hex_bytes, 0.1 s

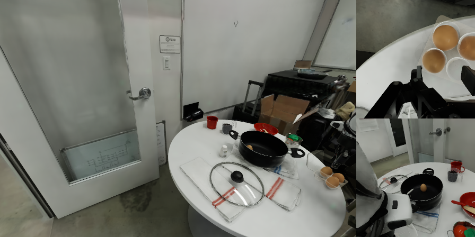R 769 506 516, 0 100 -1, -70 0 -72, 53. Camera 602, 1 47 88, 100 -2 0

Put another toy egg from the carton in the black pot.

7FE8028068008008005E6
